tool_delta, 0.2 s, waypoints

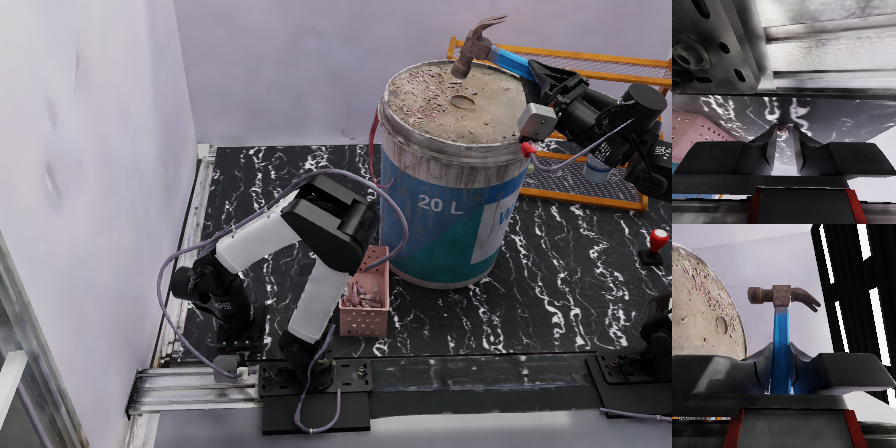R 304 515 973, -73 -28 62, 26 -96 -13, 25. L -154 983 841, 15 98 10, -99 14 7, 27. Camera 997, 0 65 76, 100 0 0

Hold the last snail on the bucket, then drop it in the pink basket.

R500500500500500500475 L497506502498500500499
